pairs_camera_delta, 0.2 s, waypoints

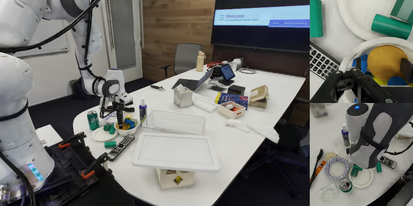R -208 133 1030, 0 91 42, -20 -41 89, 65. Camera 635, -1 -90 -44

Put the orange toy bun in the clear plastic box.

position x=+7 y=+11 z=+16 rotation rx=+1.4 ry=-0.2 rz=-0.7 grip=-1
